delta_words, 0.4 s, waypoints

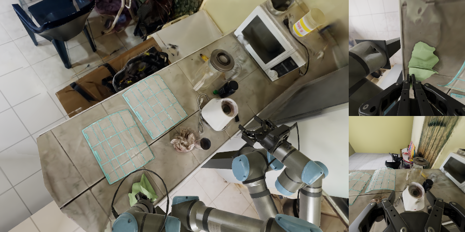R 546 703 188, -34 58 74, 87 -11 48, 88. L 154 905 -165, 37 93 5, -59 19 79, 9. Camera 1018, 27 93 25, 96 -28 0

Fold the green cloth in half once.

L left 19 down 12 near 10 tipaway 8 tipright 12 close 9
